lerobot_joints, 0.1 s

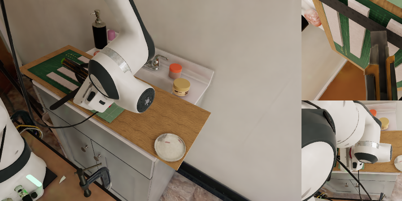R joints -8 1 -23 -159 67 98 28, 329 67 109, 23 93 -27, -82 3 -57, 31. Camera -36 -420 533, 63 34 -70, 53 -85 7
{"j1.pos": -8.2, "j2.pos": 1.3, "j3.pos": -22.7, "j4.pos": -158.7, "j5.pos": 67.3, "j6.pos": 98.0, "j7.pos": 28.1, "grip.pos": 38}

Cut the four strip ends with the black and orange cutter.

{"j1.pos": -8.2, "j2.pos": 0.5, "j3.pos": -22.6, "j4.pos": -159.0, "j5.pos": 67.2, "j6.pos": 98.6, "j7.pos": 28.1, "grip.pos": 15}
